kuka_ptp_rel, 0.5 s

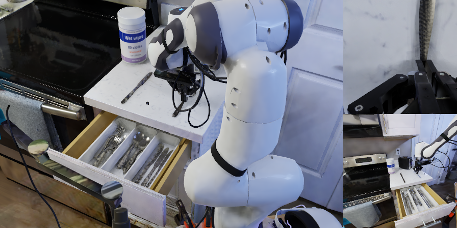R joints -7 7 11 -131 -7 139 45, 533 33 27, 3 -7 -100, 56 83 -4, 8. Camera -460 228 840, 74 -11 -66, -14 -99 1

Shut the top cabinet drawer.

PTP_REL {A1 0.03, A2 -0.81, A3 0.10, A4 -0.12, A5 0.38, A6 -0.64, A7 -0.15}
GRIP(28.3)
